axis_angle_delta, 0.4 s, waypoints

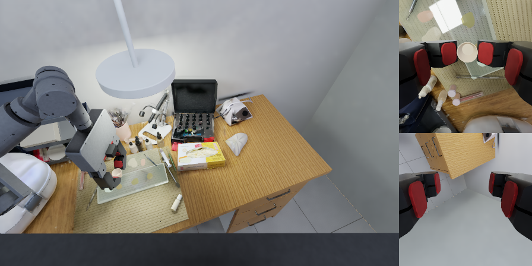R 342 -504 479, 59 0 -81, 81 2 59, 106. L 509 332 59, 0 -1 -100, -99 12 0, 8. Base. Head 0 50. Camera 136 2 758, 65 0 -76, 0 -100 0

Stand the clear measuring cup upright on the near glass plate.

right position: 0.0 0.0 0.0; rotation: -0.03 0.81 -0.59 0.1
left position: -1.7 -3.5 -2.6; rotation: 0.11 -0.03 0.99 2.8; gripper: 0.8
base: 0.0 0.0 -0.2
head: 0.0 -0.1
